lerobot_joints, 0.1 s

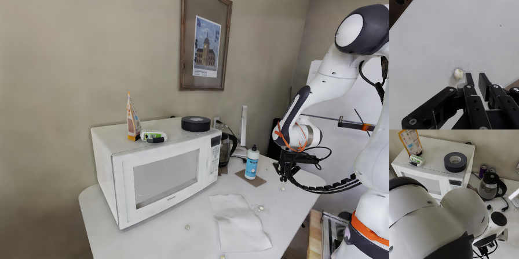R joints -37 9 -14 -153 9 162 -2, 254 -332 78, 0 0 -100, 84 54 0, 16. Camera 193 550 544, 57 -77 -28, -79 -61 4
{"j1.pos": -37.3, "j2.pos": 8.7, "j3.pos": -13.9, "j4.pos": -152.9, "j5.pos": 8.5, "j6.pos": 162.4, "j7.pos": -2.4, "grip.pos": 17}

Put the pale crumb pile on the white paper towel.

{"j1.pos": -39.2, "j2.pos": 12.7, "j3.pos": -12.6, "j4.pos": -150.7, "j5.pos": 11.7, "j6.pos": 164.1, "j7.pos": -6.0, "grip.pos": 39}
